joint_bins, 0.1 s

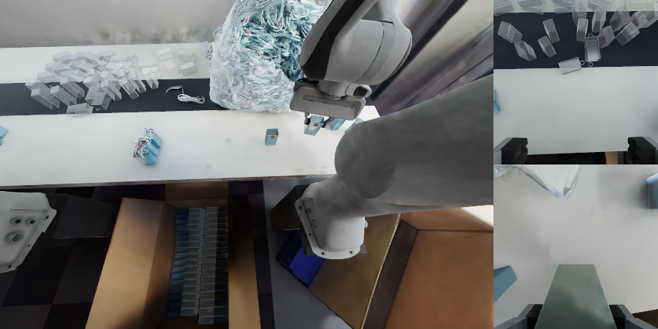R joints 0 -9 1 -171 10 145 51, 251 -464 113, -28 9 -96, -26 -97 -2, 41. L joints -1 -39 0 -158 -1 119 46, 327 467 326, 0 -1 -100, -2 -100 1, 78. Camera -76 -224 523, 41 -1 -91, -4 -100 0

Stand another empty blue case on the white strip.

128 133 128 128 125 133 126 122 128 128 128 128 128 128 128 255
